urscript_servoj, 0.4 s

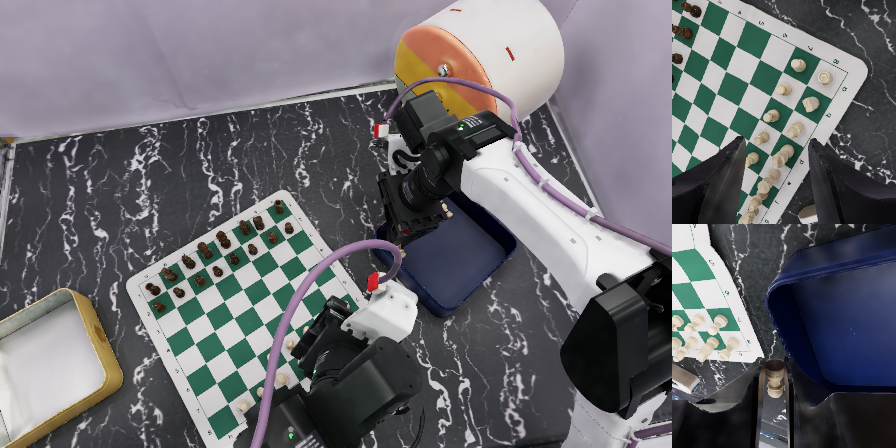R joints 16 121 103 -63 -17 10, 383 -138 102, 8 32 -94, 17 -94 -31, 15. L joints -64 96 72 -30 -30 -10, 242 -17 148, 69 -25 -68, -57 -77 -29, 46. Camera 144 2 754, 39 -7 -92, -18 -98 0
servoj([0.2816, 2.1057, 1.7955, -1.0917, -0.3044, 0.1683]) # right
rq_move(215) # right
servoj([-1.1217, 1.6710, 1.2573, -0.5254, -0.5259, -0.1765]) # left
rq_move(129) # left

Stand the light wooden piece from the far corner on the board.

servoj([0.2515, 2.2917, 2.0765, -1.5047, -0.4999, 0.4922]) # right
rq_move(255) # right
servoj([-1.2056, 1.9649, 1.5686, -0.3433, -0.8745, -0.2172]) # left
rq_move(123) # left
